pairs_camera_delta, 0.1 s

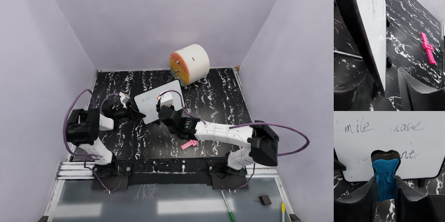R -20 -15 752, -33 -61 72, 92 -37 11, 19. L -145 14 864, 93 -27 25, 34 40 -85, 35. Camera 851, 0 -51 -86

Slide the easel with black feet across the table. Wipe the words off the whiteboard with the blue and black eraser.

R: position x=+0 y=+0 z=+0 grip=-12 | L: position x=+1 y=+1 z=+7 rotation rx=-1.4 ry=-1.1 rz=-1.8 grip=-35
